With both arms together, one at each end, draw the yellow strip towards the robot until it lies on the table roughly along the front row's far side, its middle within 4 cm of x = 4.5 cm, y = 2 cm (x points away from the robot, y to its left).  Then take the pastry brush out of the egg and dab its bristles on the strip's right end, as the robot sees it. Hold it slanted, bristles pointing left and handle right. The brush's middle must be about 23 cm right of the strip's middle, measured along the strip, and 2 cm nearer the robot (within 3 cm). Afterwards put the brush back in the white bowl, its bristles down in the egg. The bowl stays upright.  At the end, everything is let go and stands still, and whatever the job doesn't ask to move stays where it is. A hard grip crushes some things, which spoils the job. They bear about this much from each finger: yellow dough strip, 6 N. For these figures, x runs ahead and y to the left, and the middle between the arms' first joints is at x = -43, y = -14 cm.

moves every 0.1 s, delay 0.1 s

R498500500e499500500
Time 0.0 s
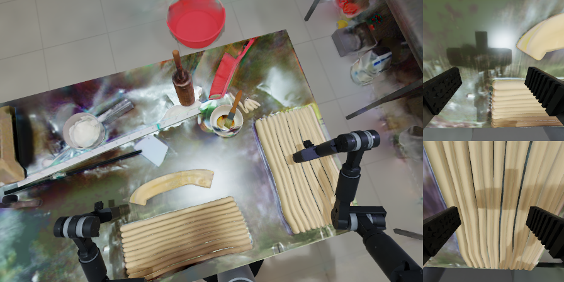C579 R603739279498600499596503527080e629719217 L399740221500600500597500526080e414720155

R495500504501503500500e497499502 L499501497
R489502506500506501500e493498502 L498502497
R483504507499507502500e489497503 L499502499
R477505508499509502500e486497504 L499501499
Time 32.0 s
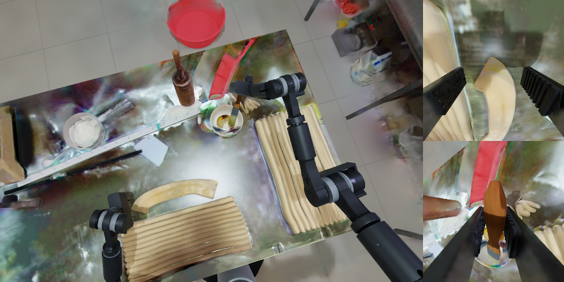C579 R535720346480590538596526490020e588674244 L416753225500600501471499596070e421724151

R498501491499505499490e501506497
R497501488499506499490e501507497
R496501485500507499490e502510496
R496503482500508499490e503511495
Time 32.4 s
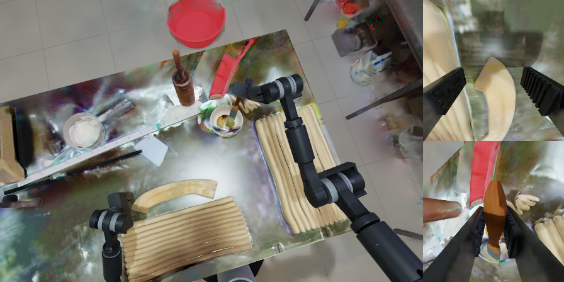C579 R534718342484591539595525480020e588676243 L416753225500600501471499596070e421724151

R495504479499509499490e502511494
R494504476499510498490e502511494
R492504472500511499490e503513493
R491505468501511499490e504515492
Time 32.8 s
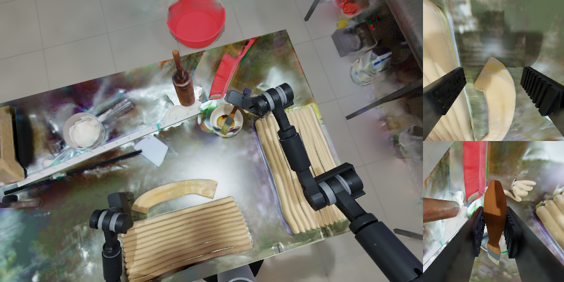C579 R532720332492592539591523465020e589681240 L416753225500600501471499596070e421724151

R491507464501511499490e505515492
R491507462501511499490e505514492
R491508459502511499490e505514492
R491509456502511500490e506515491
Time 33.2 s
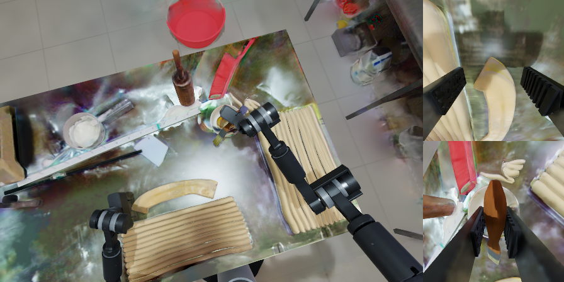C579 R527722314501591542581524446020e591687237 L416753225500600501471499596070e421724151

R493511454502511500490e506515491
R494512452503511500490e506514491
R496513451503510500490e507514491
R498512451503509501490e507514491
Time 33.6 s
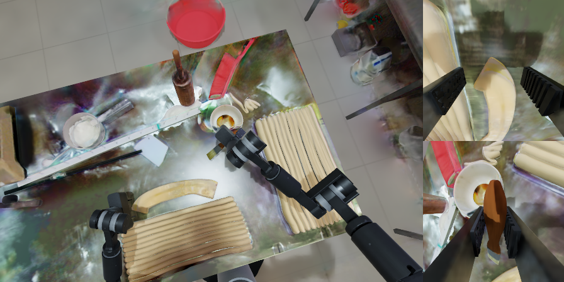C579 R525727294508589544569527433020e594693233 L416753225500600501471499596070e421724151

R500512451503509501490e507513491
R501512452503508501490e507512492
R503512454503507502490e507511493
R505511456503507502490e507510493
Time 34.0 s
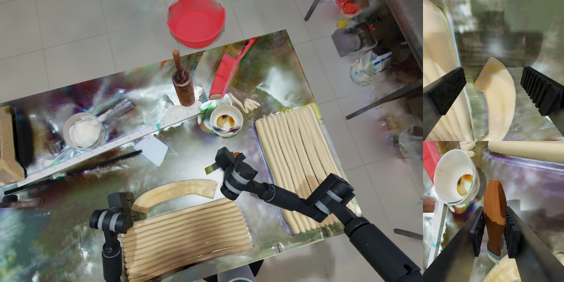C579 R526731276512588547559531426020e596697230 L416753225500600501471499596070e421724151

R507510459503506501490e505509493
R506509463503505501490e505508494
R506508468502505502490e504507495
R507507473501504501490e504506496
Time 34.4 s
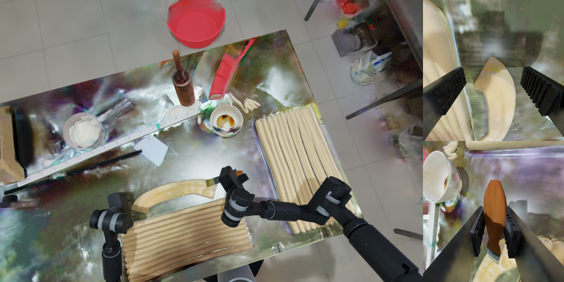C579 R529735260515586549550536421020e598701228 L416753225500600501471499596070e421724151

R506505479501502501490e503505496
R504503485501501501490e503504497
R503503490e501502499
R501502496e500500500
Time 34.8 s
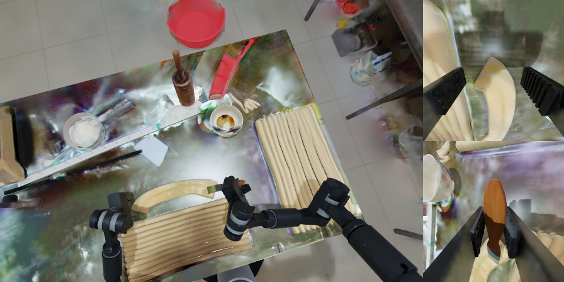C579 R531736252515585550547538420020e600703226 L416753225500600501471499596070e421724151

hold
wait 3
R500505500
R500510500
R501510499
